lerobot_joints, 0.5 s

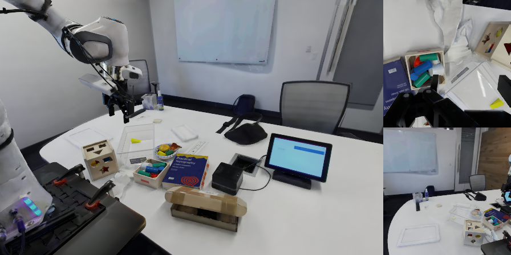R joints 2 -20 -12 -157 8 133 -19, 362 -31 368, -4 19 -98, -2 98 19, 76. Camera -60 -638 660, 75 48 -45, 52 -85 -4
{"j1.pos": 1.7, "j2.pos": -20.3, "j3.pos": -12.4, "j4.pos": -156.6, "j5.pos": 8.1, "j6.pos": 133.1, "j7.pos": -18.9, "grip.pos": 86}

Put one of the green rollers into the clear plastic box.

{"j1.pos": 4.3, "j2.pos": -6.0, "j3.pos": -14.1, "j4.pos": -156.4, "j5.pos": 14.6, "j6.pos": 147.3, "j7.pos": -26.3, "grip.pos": 86}
